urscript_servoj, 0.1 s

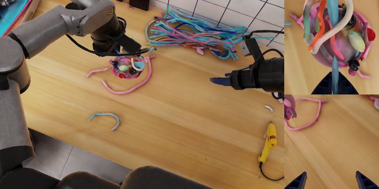R joints -84 -51 89 -57 39 -59 57, 478 -96 204, 1 60 -80, 62 -63 -47, 62. L joints -75 57 -73 -65 -81 -73 -11, 459 244 163, -3 -17 -99, -98 18 0, 6. Camera 122 25 1164, 23 9 -97, 36 -93 0
servoj([-1.4662, -0.8961, 1.5518, -1.0020, 0.6888, -1.0290, 0.9993]) # right
rq_move(100) # right
servoj([-1.3024, 1.0008, -1.2696, -1.1385, -1.4211, -1.2755, -0.1962]) # left
rq_move(239) # left

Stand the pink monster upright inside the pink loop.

rq_move(98) # right
servoj([-1.2878, 0.9873, -1.2751, -1.1285, -1.4282, -1.2581, -0.1917]) # left
rq_move(255) # left
